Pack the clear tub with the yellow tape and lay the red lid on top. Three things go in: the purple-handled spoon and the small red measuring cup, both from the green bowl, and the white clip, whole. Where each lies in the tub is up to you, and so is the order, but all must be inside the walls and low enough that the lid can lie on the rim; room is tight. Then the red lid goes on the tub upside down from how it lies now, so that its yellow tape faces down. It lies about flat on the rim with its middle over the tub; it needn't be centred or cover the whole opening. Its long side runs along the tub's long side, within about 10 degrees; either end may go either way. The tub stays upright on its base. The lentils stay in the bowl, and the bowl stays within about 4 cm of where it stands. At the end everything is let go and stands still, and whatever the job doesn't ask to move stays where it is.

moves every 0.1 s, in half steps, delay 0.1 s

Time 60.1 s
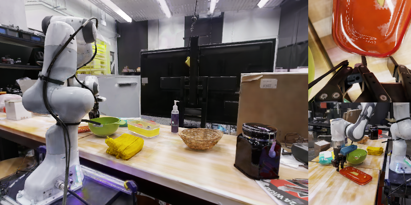C508 R390585528501600500430501571042e406447437

R427504487500478500500
R428504485500476500500
R428504485500476500500
R430506482500476502500
R431506480499476502500
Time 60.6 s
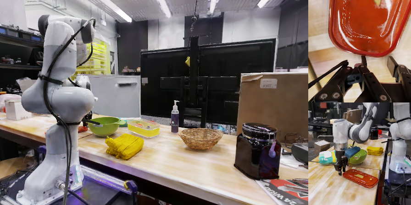C508 R376585526501600500421501561042e403447436

R453506485499482502500
R457506486499482502500
R461508485498482500500
R461508485498482500500
R468508487498486500500
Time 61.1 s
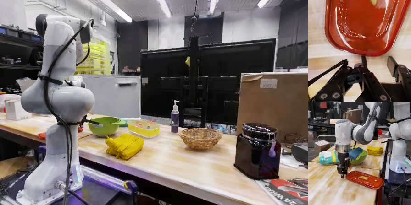C508 R368585523501600500415501553042e401447436

R472508488499488502500
R477508489499488502500
R479508489499488502500
R476508487499490502500
R476508487499490502500
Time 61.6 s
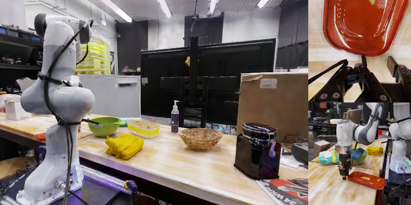C508 R364585522501600500413501549042e400447436

R474508488498490500500
R477506489498490500500
R484506492498492500500
R490506494
R495506497
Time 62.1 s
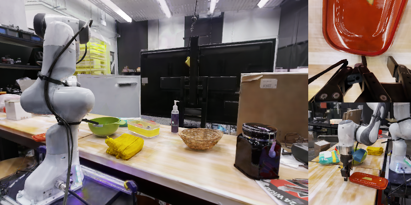C508 R361585520501600500411501546042e400447436

R497508497
R497506497
R498504499
hold
hold
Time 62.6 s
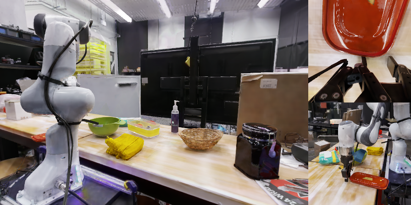C508 R360586519501600500410501544042e400447436

hold
hold
hold
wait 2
R499462502502498500500
R499426502503496495500
